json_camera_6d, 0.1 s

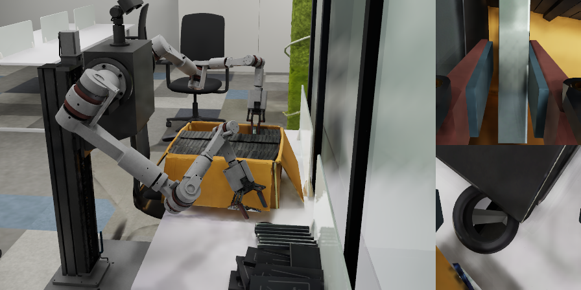R 137 241 1800, 43 90 10, -81 43 -40, 76. L 166 -55 2277, -7 100 3, -100 -7 3, 19. Camera 919, 0 -94 -34
{"right": {"position": [0.137, 0.241, 1.800], "rotation": [0.405, -0.091, -0.910, -0.808, 0.429, -0.403], "gripper": 0.076}, "left": {"position": [0.166, -0.055, 2.277], "rotation": [-0.037, 0.032, -0.999, -0.997, -0.070, 0.035], "gripper": 0.019}}

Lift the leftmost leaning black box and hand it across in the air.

{"right": {"position": [0.140, 0.251, 1.776], "rotation": [0.312, -0.199, -0.929, -0.839, 0.400, -0.368], "gripper": 0.078}, "left": {"position": [0.165, -0.057, 2.276], "rotation": [-0.035, 0.030, -0.999, -0.997, -0.069, 0.033], "gripper": 0.019}}
